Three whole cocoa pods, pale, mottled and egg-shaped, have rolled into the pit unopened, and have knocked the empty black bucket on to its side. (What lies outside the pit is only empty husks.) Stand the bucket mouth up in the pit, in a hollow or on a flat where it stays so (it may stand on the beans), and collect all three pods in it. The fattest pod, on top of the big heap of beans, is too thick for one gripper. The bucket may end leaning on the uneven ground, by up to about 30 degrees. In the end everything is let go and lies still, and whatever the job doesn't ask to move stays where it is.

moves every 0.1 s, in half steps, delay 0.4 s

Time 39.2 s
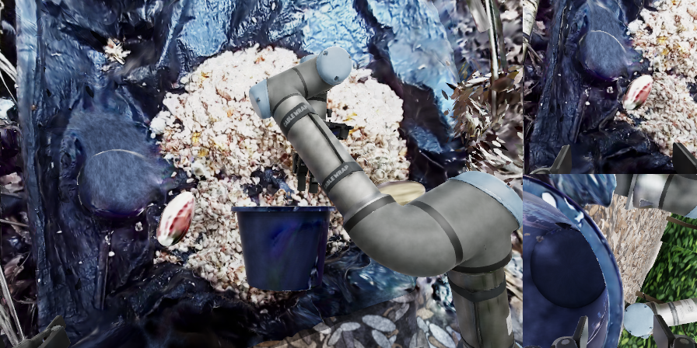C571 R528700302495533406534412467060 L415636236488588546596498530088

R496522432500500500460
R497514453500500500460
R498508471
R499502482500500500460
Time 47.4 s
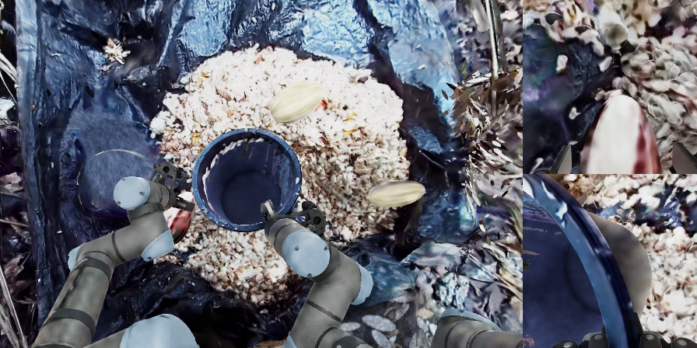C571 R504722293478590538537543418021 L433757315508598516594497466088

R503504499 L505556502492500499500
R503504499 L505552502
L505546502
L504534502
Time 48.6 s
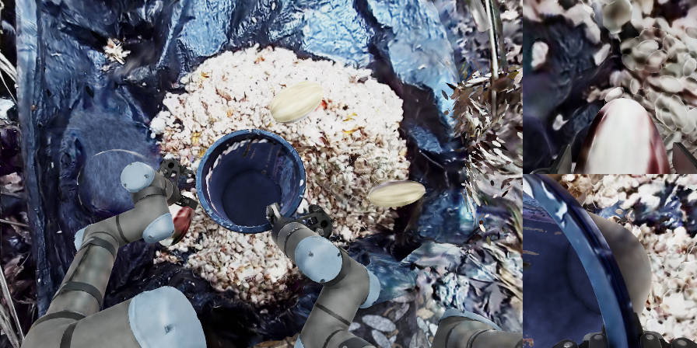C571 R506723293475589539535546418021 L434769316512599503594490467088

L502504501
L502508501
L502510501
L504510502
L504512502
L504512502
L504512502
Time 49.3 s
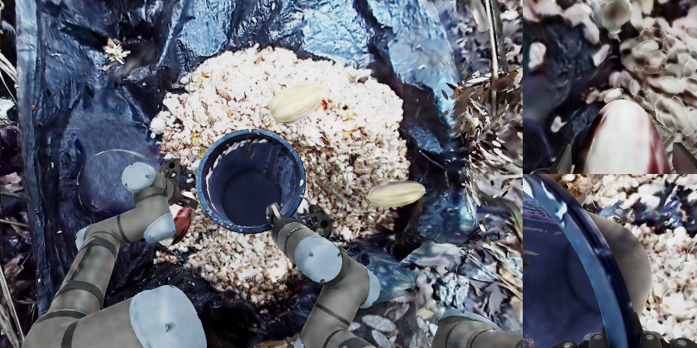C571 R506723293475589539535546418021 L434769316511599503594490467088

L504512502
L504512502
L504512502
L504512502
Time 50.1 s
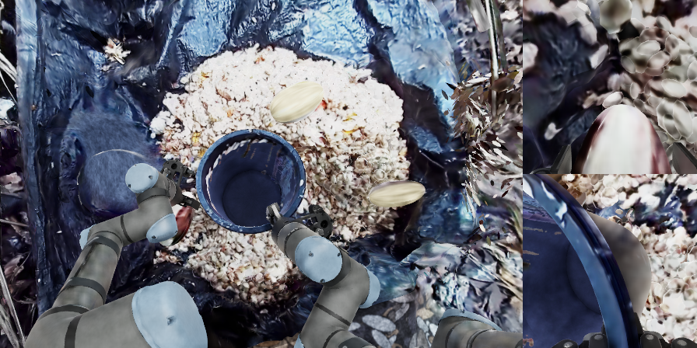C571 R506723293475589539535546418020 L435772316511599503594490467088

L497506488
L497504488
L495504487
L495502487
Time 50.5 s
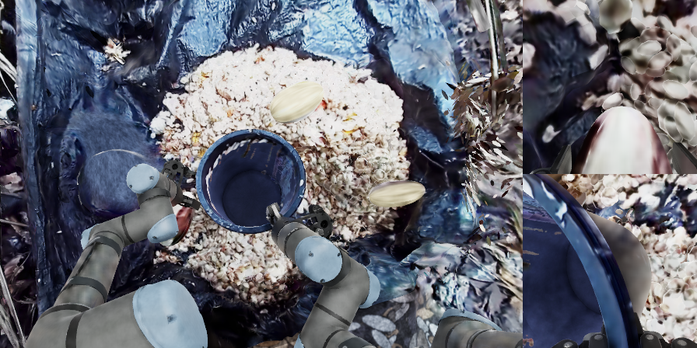C571 R506724293475589539535546418020 L435773316511599503594490467088

L493500486
L493498486
L493498486
L493498486
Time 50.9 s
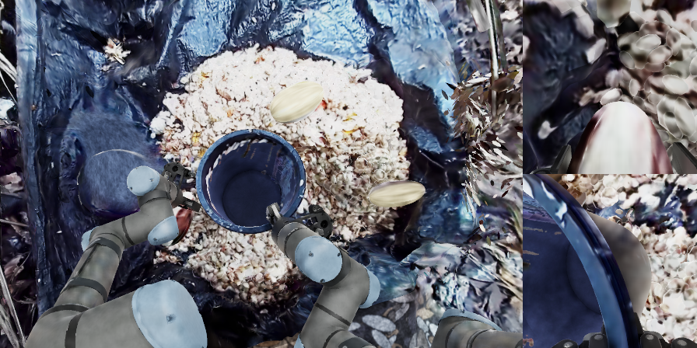C571 R506724293475589539535546418020 L435774315512599503594490467088

L493498486
L495498487
L496498489
L497498492
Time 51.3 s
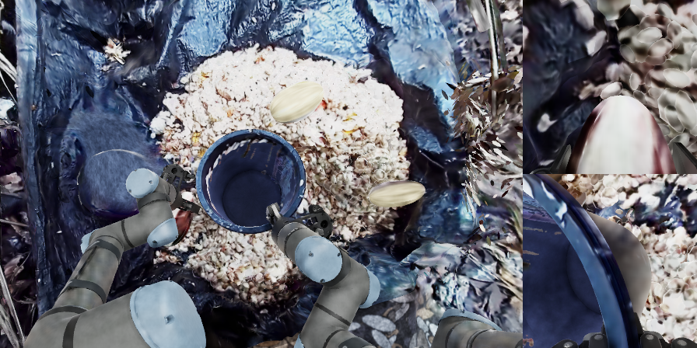C571 R506724293475589539535546418020 L435774313511599503594490467088

L496494494500500500460
L497492497500500500460
L497492497500500500460
L498492499
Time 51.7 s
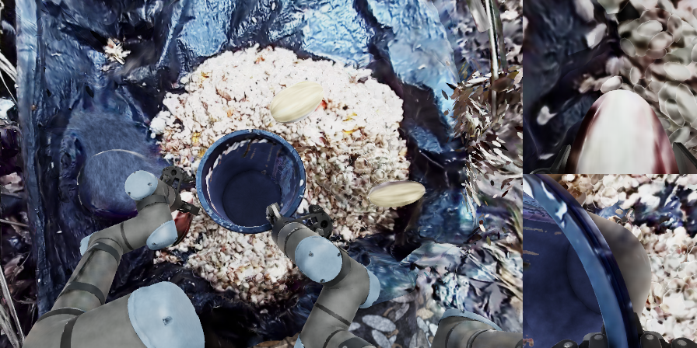C571 R506724293475589539535546418020 L434774312511599503594490467088

L498494499500500500460
L497494501502500501460
L497496501502500501460
L497496501
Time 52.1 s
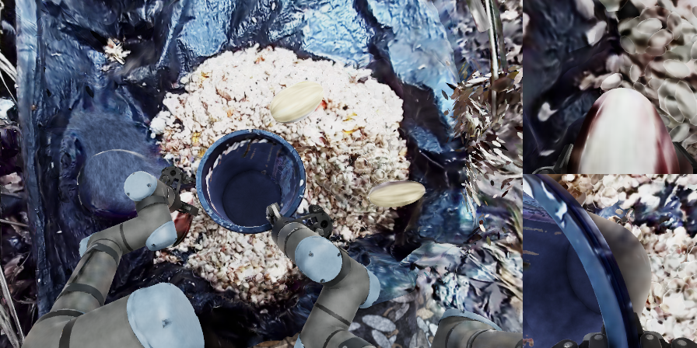C571 R506724293475589539535546418020 L434774311511599503594490467085

L497496501
hold
hold
hold
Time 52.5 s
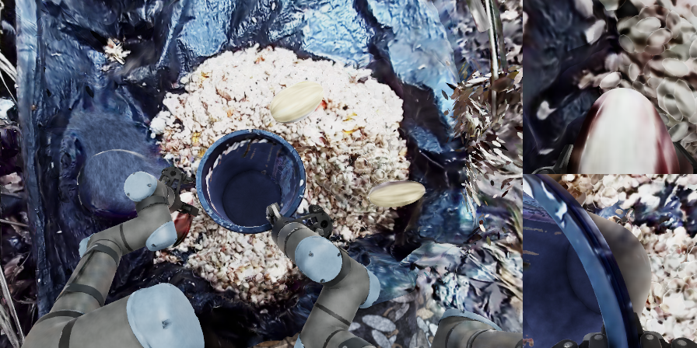C571 R506724293475589539535546418020 L434774311511599503594490467085

hold
hold
hold
R500502500501500498540 L497486501
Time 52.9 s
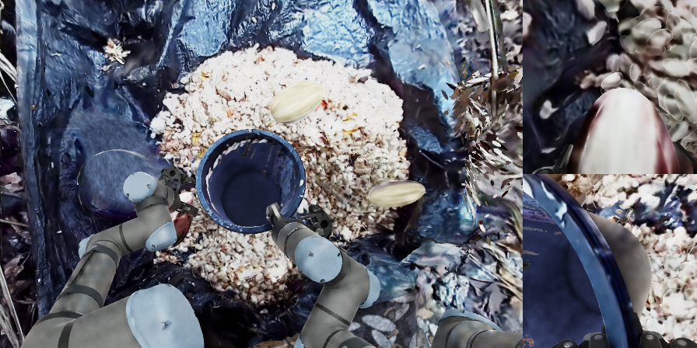C571 R506724293475589539535546418020 L434773311511599504594491467085

R500500500501500498540 L495472502
R502500501501500498540 L492452503
R503500499501500498540 L489438504
R501500498500500500538 L489416504
R501498498500500500523 L489400504
R504484491500500500508 L491384505
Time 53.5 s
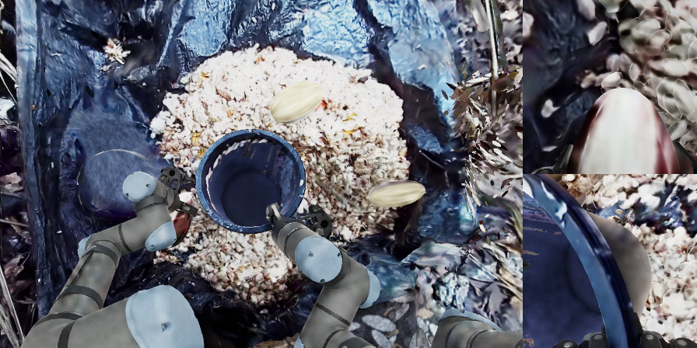C571 R507723293475588539535546419023 L433772311511599504594491467085

R507468485 L492372503
R514442473 L498358504
R519422467 L505344502
R524398462 L510334502
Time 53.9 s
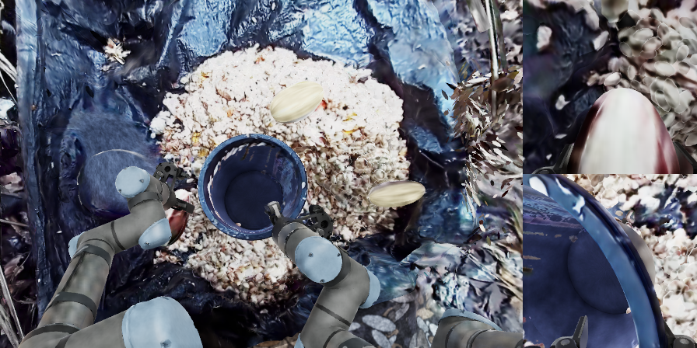C571 R507723293475588540535546419060 L432761312511599504594491467085

R524380461 L515328500
R529384469 L519324502
R532390477 L520322500498500499490
R560428494498504499500 L520322500
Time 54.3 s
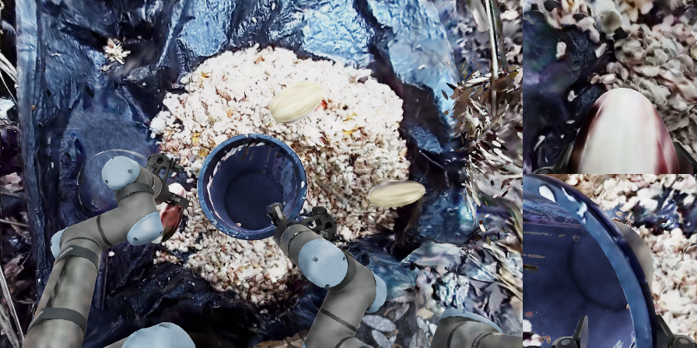C571 R509716290475588540535546419060 L432744312511599504594491467085

R586464508497506501500 L520322500
R626504526496510500507 L520322500
R661536537496512500507 L522322501
R684556546496514500511 L532324501498500499490
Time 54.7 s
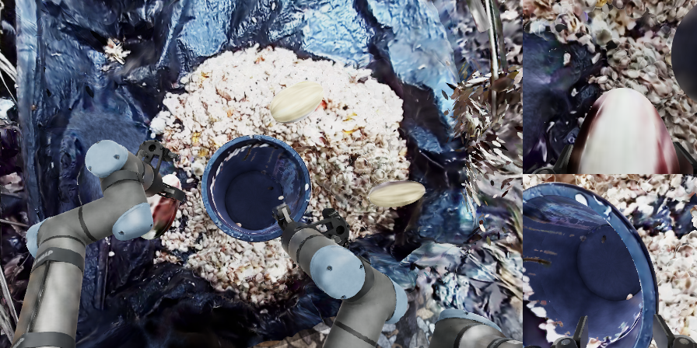C571 R512703286475588539535546419060 L434723312511599503594490467085

R699566550496514500511 L541326501
R707572552496516500511 L570344505496500500490
R711574553494516499508 L593360507494500499490
R713576554494516499510 L624398512493500501490
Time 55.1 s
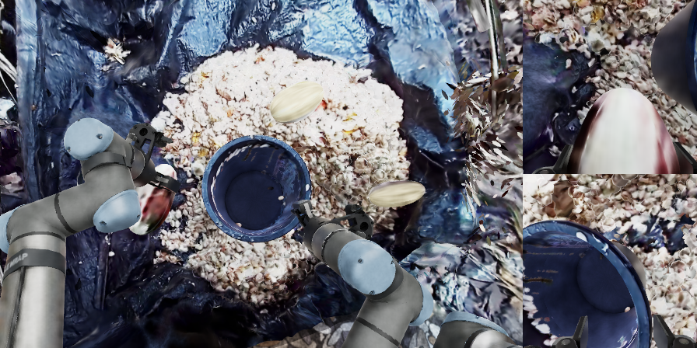C571 R528703290477589539532545416064 L436702312512599503594490467085

R713578554493516501508 L646430513491500500490
R713578554493516501510 L661466518491502500490
R713578552495516502508 L669494519491502500490
R700572548496514500508 L672512527489502500490
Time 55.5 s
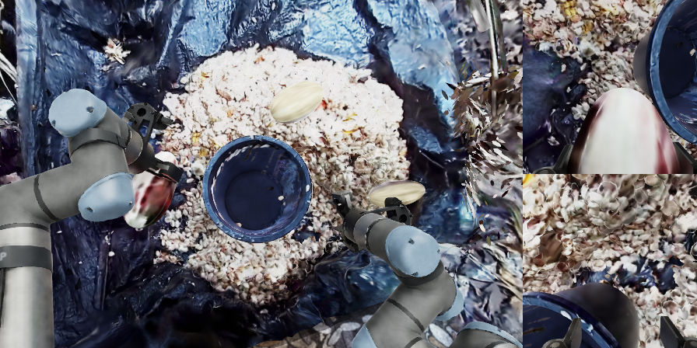C571 R553712297479590539526543414073 L444684313512599501594489467085

R687566547496514500506 L673518534491500500490
R661556542496512500506 L671518544491500500490
R639548537497510501500 L669516554493500501490
R606538528497508501500 L662512564493500501490
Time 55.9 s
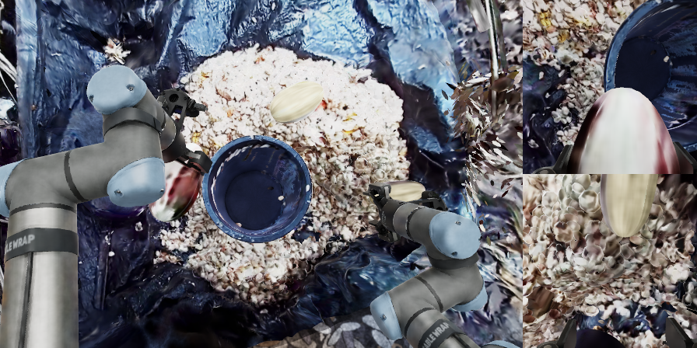C571 R578721303482591537520541411081 L463680315511599497594488467085

R580528523 L654506572
R551518514 L634502572
R531510510 L618500569
R515506505 L591498556
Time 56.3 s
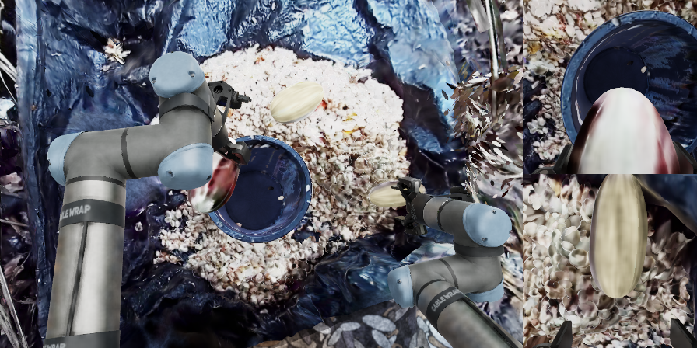C571 R597728308483591537516539409086 L483681321511599494594487468085

R507502503 L570498545
R503502503 L546500530
L529502518
L517502510
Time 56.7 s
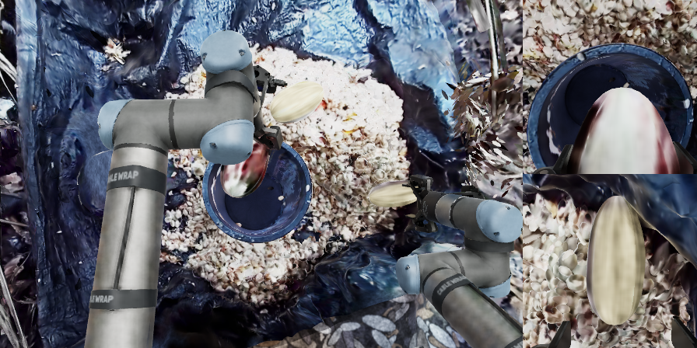C571 R603730310484592537514539409087 L499681329511599493594487468085

L511504505
L505504502
hold
hold
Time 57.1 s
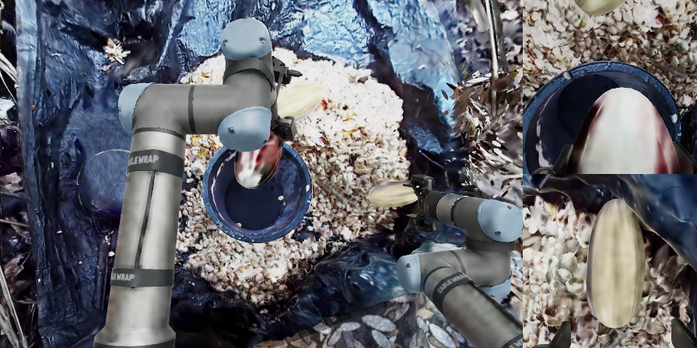C571 R604730310484592537514539409087 L504681333511599493594487468085

hold
hold
hold
R492516507497502497500 L503516488506506496490
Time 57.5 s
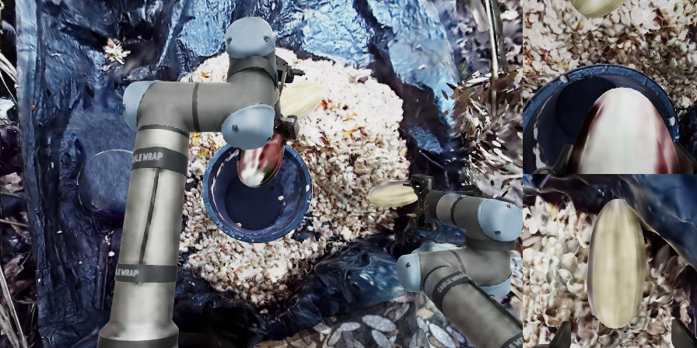C571 R603730310484592537514539409087 L505681333511599492594487468085

R486530516492504494500 L509530480512510492490
R476558529487506490500 L520554465524518485490
R467578540482508485500 L529578451533526480490
R468590541483508488500 L536596439542532475490
R472594538487506490500 L539606432545534472490
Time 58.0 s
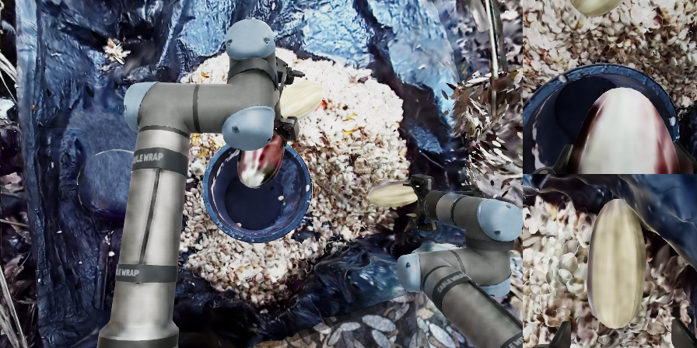C571 R603731310484592536514538409087 L505683333512599493593487467085

R479590532490504493500 L538616436545534474490
R485584528495502496500 L534622439541530477490
R491576525 L522630457530522483490
R495568522 L512638474521516488490
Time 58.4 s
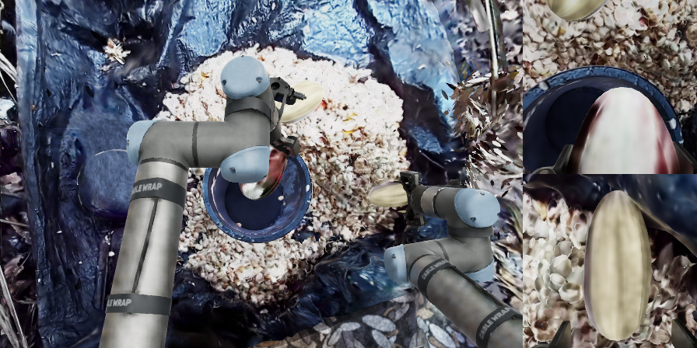C571 R600740315490595530513531406087 L509693327520598505588484455085

R510554518 L502644490512510492490
R524540515 L496650500506506496490
R535528514 L490654507
R545520512 L490656508
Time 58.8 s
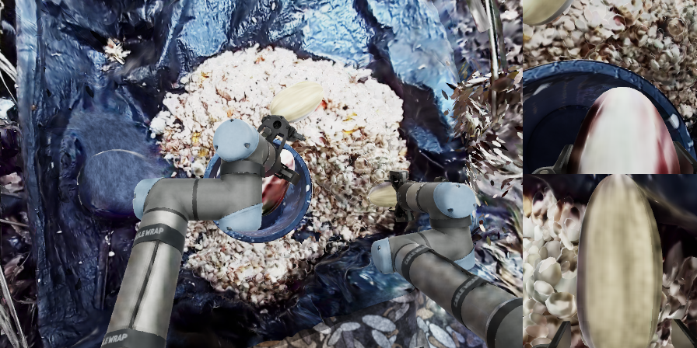C571 R598750318492596528513529405087 L512708321530594517580484442085

R548514511 L489652510
R551510510 L491646511
R547508508 L491628509
R543506506 L491610509
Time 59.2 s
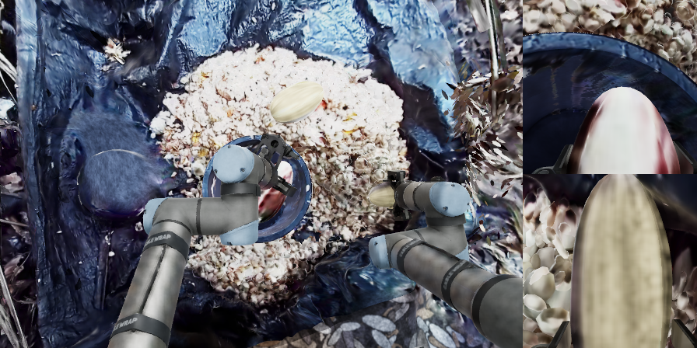C571 R601755320492596528513529405087 L512726321532593519579485440085

R531502503500500500460 L492588507
R522498501500500500460 L495572506
R512498499500500500460 L495562506
R507498499 L496556505
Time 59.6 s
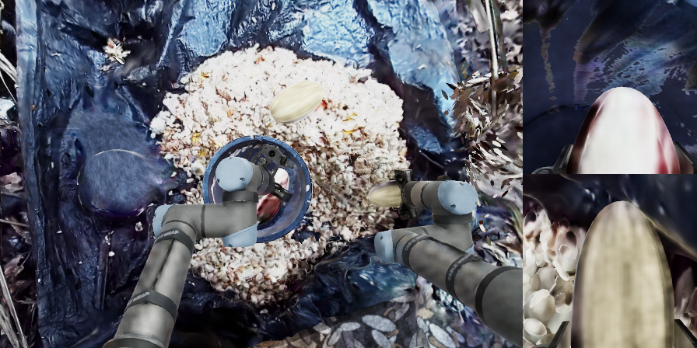C571 R606756321492595529513530405087 L511743322532593519578485440085

R503498499500500500460 L496550505
R503498499500500500460 L496546505
R502498501500500500460 L498532505
R502498501500500500460 L498522504
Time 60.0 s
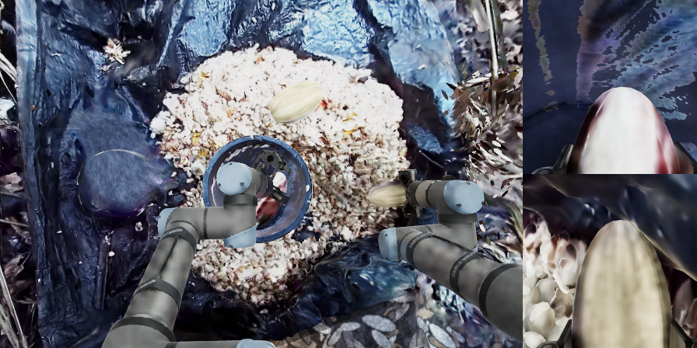C571 R609756321492595529513529405077 L510751322532593518578485440085

L498512504
L498506504
L498502504
hold
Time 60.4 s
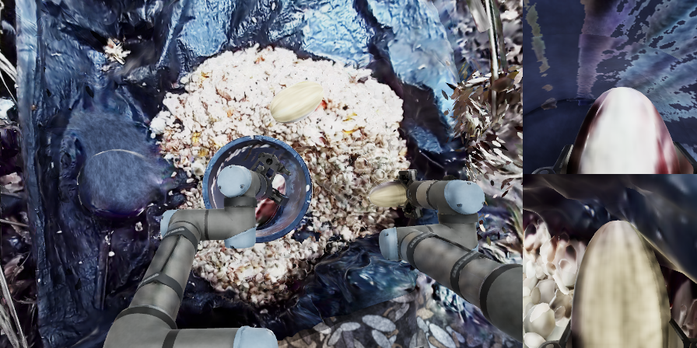C571 R609756321492595529513529405077 L510756323532593518578485440085

hold
hold
hold
hold
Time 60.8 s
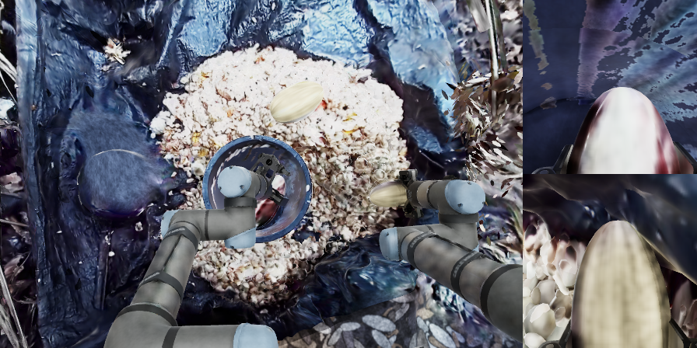C571 R609756321492595529513529405077 L510757323532593518578485440085

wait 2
L501500498500500500514
hold
R496486498 L501498498
R493470497
R491450496
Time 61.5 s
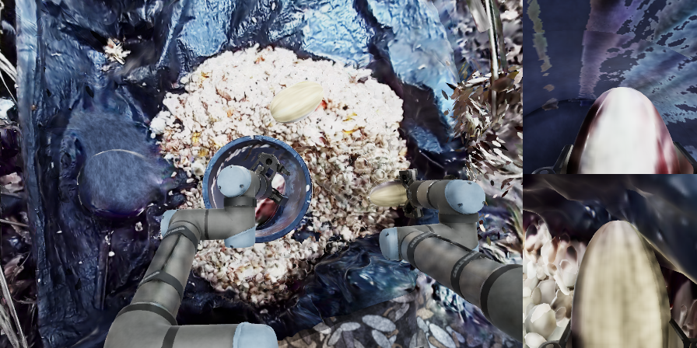C571 R609756322492595529513529405077 L510757323532593519578485440085

R489434495 L499498497
R487414494 L501480498
R485398495 L503466497
R465388495498496499490 L504434495
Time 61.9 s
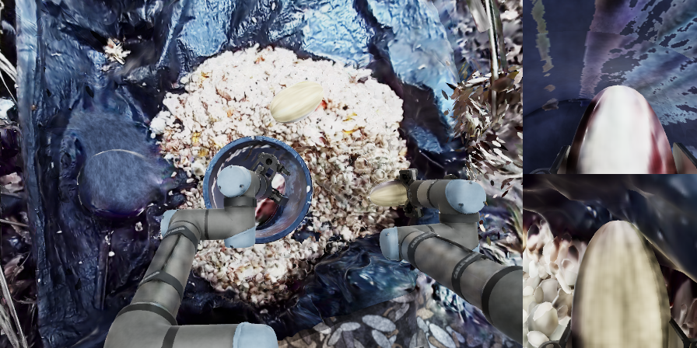C571 R609753322492595529513530405077 L510757323532593519578485440088

R447382496498492499490 L508406493
R414386496497484497490 L511364490
R387394497495478496490 L513330486
R366400496495474496490 L516302485
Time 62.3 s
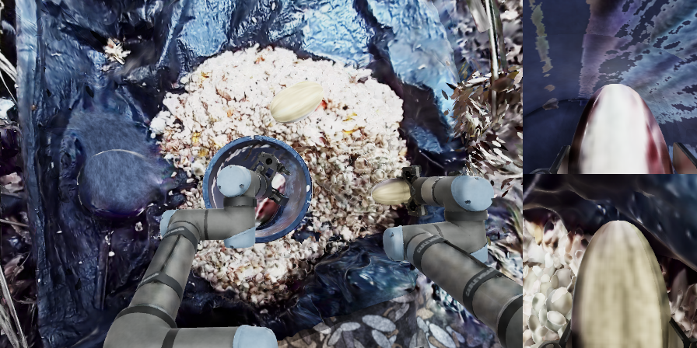C571 R607743321492596529513529405077 L510754323532593519578485440088

R352406497494472493490 L516282485
R346408496494470493490 L508284486
R341410496494470493490 L499288487
R340412496494468493490 L465320495502504501500
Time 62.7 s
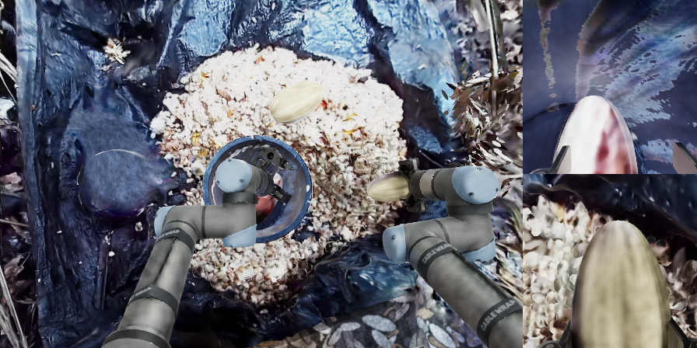C571 R596730321491596527520528406077 L511738322532593518578484440088

R337416497494468493490 L431348502503508503500
R335420496494468493490 L377388515505514504500
R332426497494468495490 L335418524506518505500
R329432495494466495490 L305440533506522505500
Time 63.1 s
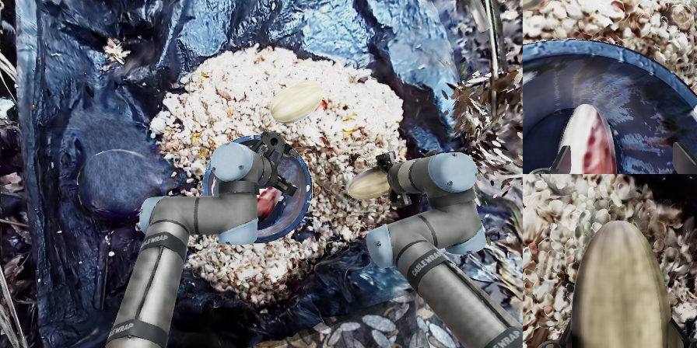C571 R578719321491597523532525409077 L512712320532593518578485440088

R326438496494466495490 L286454537506524505500
R324446495494466493490 L278464549508528506500
R322456496494464493490 L278472560508530506500
R322464496494464493490 L290486587509534509500
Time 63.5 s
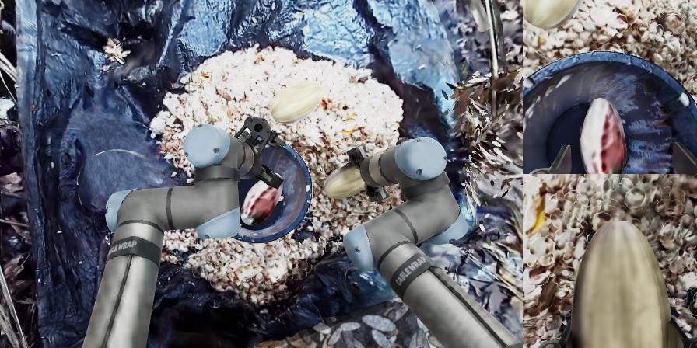C571 R558710320490598519545522413077 L497699322532593518575487435088

R320470496494464493490 L303496611511540509500
R320476496493464492490 L337508633511542509500
R318482495493464492490 L367518644511542509500
R320488496493464492490 L403524638509538509500
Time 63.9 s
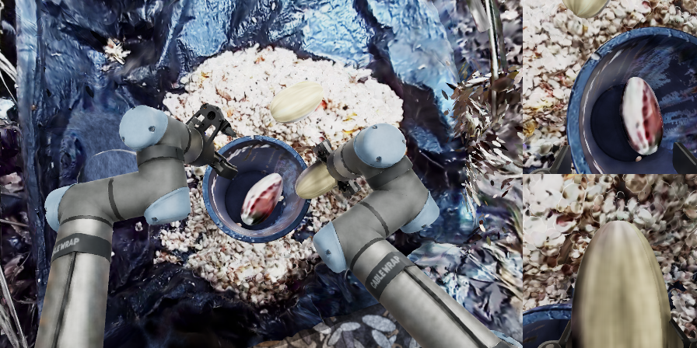C571 R537703320490598516557518420077 L470695328532593518567491426088

R323490495494466493490 L431528629509534509500
R340494496494468493490 L454526602507528508500
R357494495496472494490 L470522581506520507500
R390496496495478496490 L482516554503514503500
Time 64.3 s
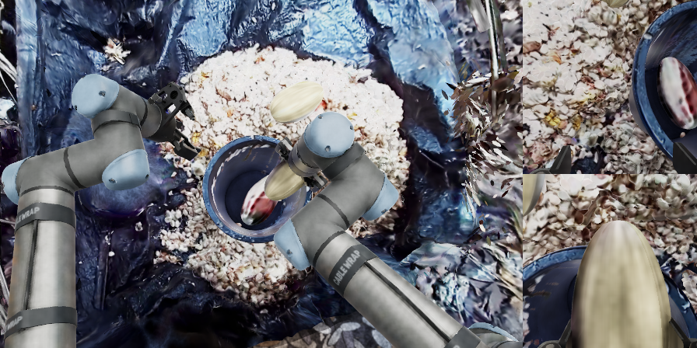C571 R515700320491599511569514429077 L452695344531594517554497416088

R416498497497484497490 L490512533501508503500
R444498499496490498490 L496508518
R466500498498494499490 L498508510
R481500498 L500506504
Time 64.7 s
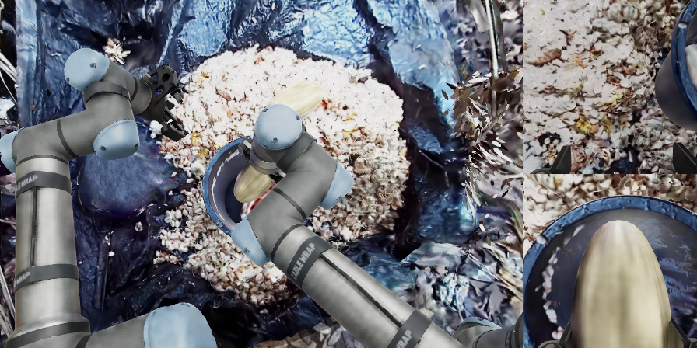C571 R496700320492599508578511438077 L446697356530594516544502410088

R492502499 L501506503
R496502500 L501504503
hold
hold
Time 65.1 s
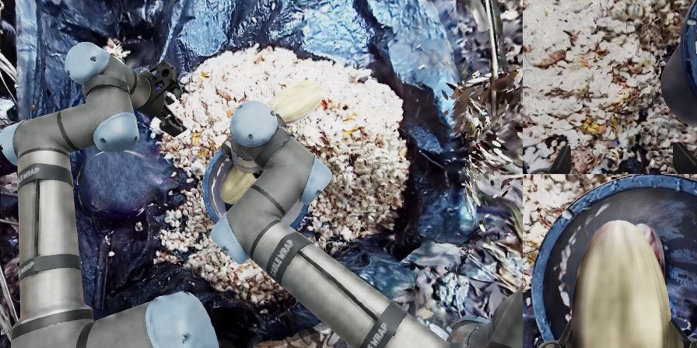C571 R490699320493599507580510441077 L446698358530594516543502410088

hold
hold
hold
R499512506503508503490
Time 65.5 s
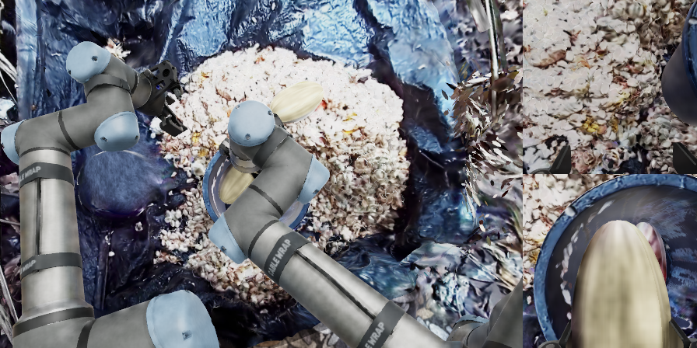C571 R490699320493599507580510441077 L446698358530594516542502409088

R498524514504516506490
R497552525507528510490
R498580534509536513490
R499606532508532512490
R499626526507524510490
R500638520504514506490
R502644516503508503490
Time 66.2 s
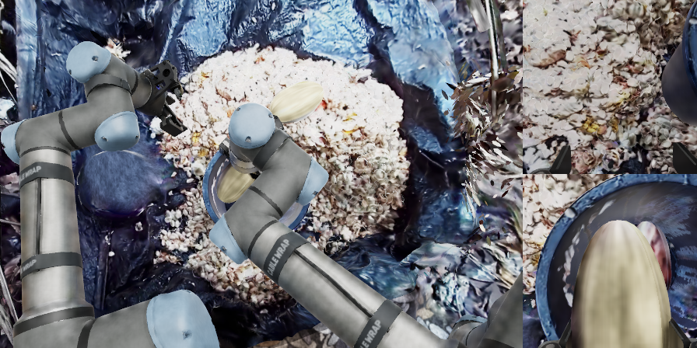C571 R489703321491599509576513436077 L446699358530594516542502409088

R501642512
R502636510
R503618508
R502600505
